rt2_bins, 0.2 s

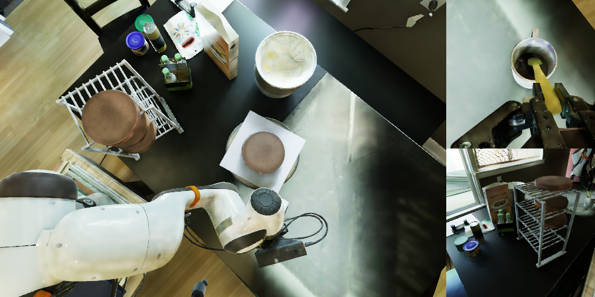R 300 -611 178, -35 -40 -85, -76 65 0, 20. Camera 430 -375 968, 7 9 -99, 54 -84 -4

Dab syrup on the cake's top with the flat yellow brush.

0 127 127 124 128 128 128 254
